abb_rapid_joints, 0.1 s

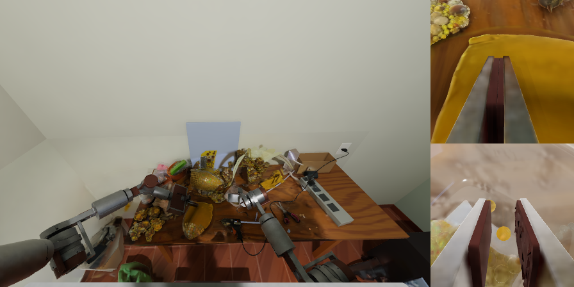R joints 122 -99 -107 -56 -15 54 27, 610 -152 26, 62 -3 -78, -5 -100 0, 14. L joints -118 -76 143 -62 -90 50 83, 525 116 63, 2 -82 -57, -100 -2 0, 0. Torso joints 217. Base. Camera 58 1 876, 80 0 -61, 0 -100 0
T_ROB_R: MoveAbsJ [122.3,-98.7,-107.1,-56.2,-14.8,54.3,27.5], vmax, fine, tool0;
T_ROB_R: g_MoveTo 13.7;
T_ROB_L: MoveAbsJ [-118.4,-76.2,142.5,-62.0,-90.5,49.6,83.3], vmax, fine, tool0;
T_ROB_L: g_MoveTo 0.0;
Set_torso [216.9];
Set_base [0.0,0.0,0.0];

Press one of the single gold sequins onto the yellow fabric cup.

T_ROB_R: MoveAbsJ [122.3,-98.6,-107.1,-55.8,-14.7,53.8,27.5], vmax, fine, tool0;
T_ROB_R: g_MoveTo 13.8;
T_ROB_L: MoveAbsJ [-118.3,-76.7,142.2,-60.9,-90.7,49.8,84.3], vmax, fine, tool0;
Set_base [0.0,-0.1,0.0];
